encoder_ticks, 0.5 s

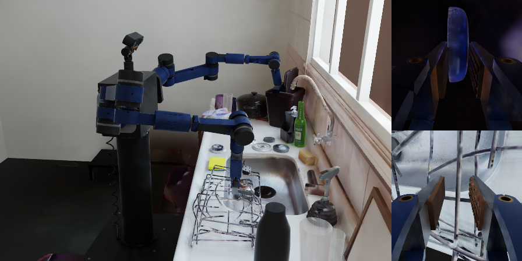R joints -3 18 -80 126 76 14, 486 -374 80, -3 34 -94, 4 -94 -34, 24. L joints 2 40 -33 92 -75 24, 689 658 83, 22 33 -92, 37 84 40, 17. Torso joints 0. Base. Camera 572 -1696 790, -17 92 -34, 98 18 0
2013,2248,1135,3481,2911,2206,24,2069,2508,1668,3092,1191,2323,17,0,0,0,2048

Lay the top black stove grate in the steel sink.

2013,2248,1135,3481,2911,2211,0,2069,2513,1674,3089,1190,2326,40,0,0,0,2048
